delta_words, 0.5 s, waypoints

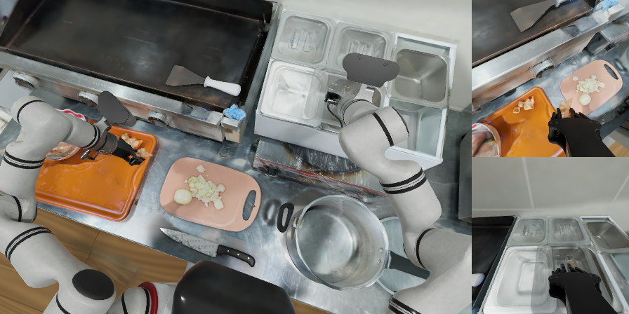R 276 578 394, 20 70 68, 96 -1 -27, 10. L -296 718 281, 16 97 16, 66 2 -75, 29. Camera 901, 0 93 36, 100 0 0

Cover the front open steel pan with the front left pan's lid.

R right 29 down 1 near 8 tipaway 0 close 10 L right 22 up 15 near 8 tipaway 1 cw 1 close 7
